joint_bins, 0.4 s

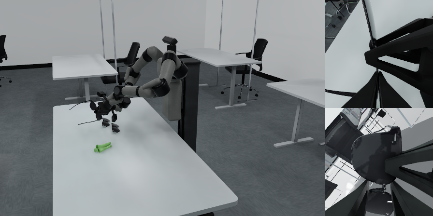R joints -39 40 -82 -100 -82 48 4, 536 -17 192, 88 48 3, -34 58 74, 32. L joints -49 47 -62 -115 44 38 -4, 518 17 181, 45 -52 -72, -85 -49 -19, 2. Torso joints 619. Base. Camera 680 1759 840, -30 -89 -34, -95 32 0

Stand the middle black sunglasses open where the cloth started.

128 131 126 124 128 131 128 123 129 128 128 128 128 128 128 0 128 128 128 128
